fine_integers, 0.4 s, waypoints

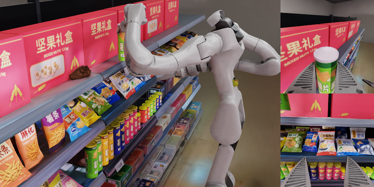R 363 -261 164, 94 -1 -34, 0 -100 3, 119. L 517 -46 467, 56 -73 -39, -79 -61 0, 66. Camera -270 1664 785, 35 -87 -34, -93 -38 0
36298,-26083,16372,25512,322,17893,11871,51737,-4556,46672,20428,-10070,13564,6596

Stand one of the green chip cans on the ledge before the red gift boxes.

36299,-26083,16372,25512,322,17894,11870,56276,-6951,46831,21112,-9124,14184,6114
